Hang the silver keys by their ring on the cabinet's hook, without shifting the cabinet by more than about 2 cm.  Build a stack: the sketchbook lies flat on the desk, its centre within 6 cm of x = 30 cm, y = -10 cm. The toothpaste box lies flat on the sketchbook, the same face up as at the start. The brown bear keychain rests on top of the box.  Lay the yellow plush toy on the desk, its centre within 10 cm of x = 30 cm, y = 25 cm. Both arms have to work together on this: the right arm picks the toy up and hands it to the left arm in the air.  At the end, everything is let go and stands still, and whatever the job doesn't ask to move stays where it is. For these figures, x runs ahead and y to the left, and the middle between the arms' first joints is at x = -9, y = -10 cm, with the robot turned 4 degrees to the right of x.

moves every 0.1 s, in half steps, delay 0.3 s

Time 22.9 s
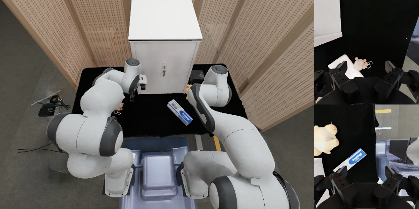C559 R569706373501600500497500400085e565620255 L458725406486599504516506402085e447613296

L447548507503446488500
L447548509503446488500
L449548511503446488500
L449550513503446488500
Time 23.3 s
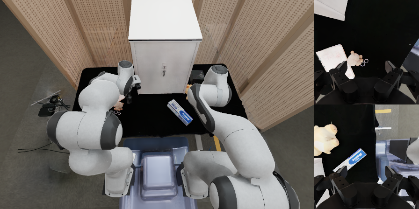C559 R569706373501600500497500400085e565620255 L451731405488599501539505408085e446613299

L451550515503446488500
L451552517503446490500
L451552521503444490500
L452552525503444490500
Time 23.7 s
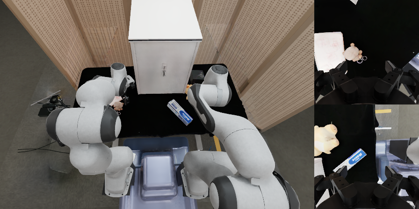C559 R569706373501600500497500400085e565620255 L441738405492600498565504424085e444613304

L458550538505446490500
L463544546504450492500
L475536547504460492500
L481530549504466494500
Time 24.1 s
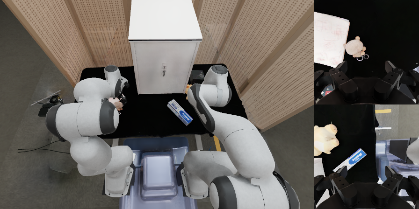C559 R569706373501600500497500400085e565620255 L434744405495600496583502445085e442614310

L485526547504472494500
L485522543504476494500
L486520541504478496500
L486518537504480496500
